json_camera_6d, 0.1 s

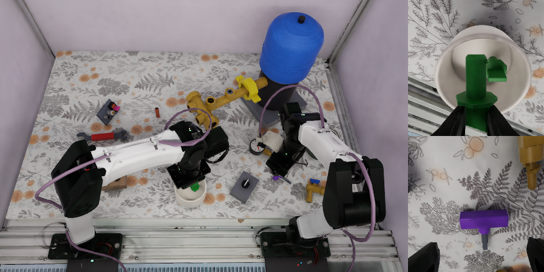R 246 93 978, -3 50 86, 66 -64 39, 66. L -44 132 891, -5 50 87, 87 -41 28, 18. Camera 956, 4 -49 -87
{"right": {"position": [0.246, 0.093, 0.978], "rotation": [-0.748, -0.586, 0.311, 0.663, -0.637, 0.394], "gripper": 0.066}, "left": {"position": [-0.044, 0.132, 0.891], "rotation": [-0.494, -0.766, 0.411, 0.868, -0.407, 0.284], "gripper": 0.018}}

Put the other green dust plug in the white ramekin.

{"right": {"position": [0.246, 0.093, 0.978], "rotation": [-0.748, -0.586, 0.310, 0.663, -0.637, 0.394], "gripper": 0.068}, "left": {"position": [-0.045, 0.142, 0.917], "rotation": [-0.500, -0.764, 0.408, 0.866, -0.423, 0.268], "gripper": 0.000}}
